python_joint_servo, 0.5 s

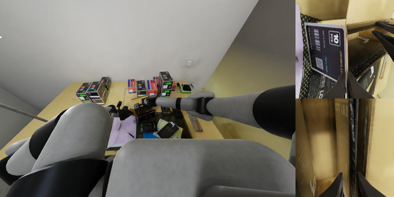R joints -42 4 -74 -70 -29 35 -44, 537 76 101, 31 14 -94, 86 38 34, 15. L joints 1 63 -21 -108 112 35 5, 449 187 125, 43 -64 -64, 23 -60 76, 3. Torso joints 710. Base. Camera 64 58 702, 69 0 -72, 0 -100 0
right.servo_j([-0.735, 0.077, -1.295, -1.217, -0.512, 0.616, -0.768])
right.gripper.move(0.015)
left.servo_j([0.014, 1.097, -0.367, -1.877, 1.952, 0.616, 0.091])
left.gripper.move(0.003)
torso.move(0.710)
base.move(0.000, 0.000, 0.000)

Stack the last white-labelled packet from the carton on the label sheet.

right.servo_j([-0.723, 0.025, -1.279, -1.115, -0.518, 0.573, -0.844])
right.gripper.move(0.016)
left.servo_j([0.017, 1.097, -0.371, -1.881, 1.954, 0.619, 0.091])
left.gripper.move(0.001)
